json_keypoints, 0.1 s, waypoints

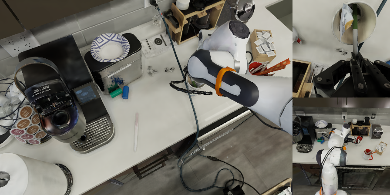R 710 -41 143, 30 13 -94, -34 94 2, 9. Camera 334 342 902, 39 -19 -90, -43 -90 0
{"arm": {"points": [673.4, -56.3, 256.4, 714.7, -54.3, 142.8, 704.7, -27.2, 143.4]}}

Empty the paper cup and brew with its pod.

{"arm": {"points": [700.3, -47.2, 296.2, 740.5, -41.7, 182.8, 733.6, -22.5, 183.1]}}
